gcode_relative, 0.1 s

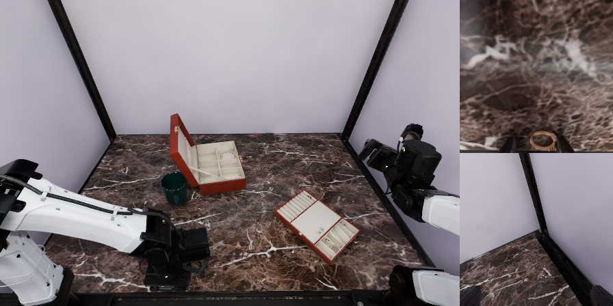R 354 -463 223, 93 -31 -18, -35 -90 -25, 96. L 57 152 14, -1 2 -100, 0 -100 -2, 36. Camera -166 5 652, 76 0 -65, -1 -100 0

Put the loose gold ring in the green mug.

T2 G91 G1 X0.0 Y0.0 Z0.0 A0.3 B0.3 C0.0 S27.2
